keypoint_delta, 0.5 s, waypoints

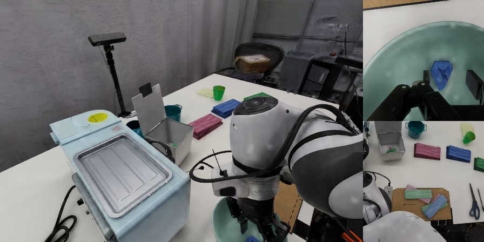R 178 474 210, 17 97 -15, 64 -23 -74, 53. Camera 523, 0 55 84, 100 0 0

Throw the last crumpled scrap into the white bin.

R497520497494501499501497493
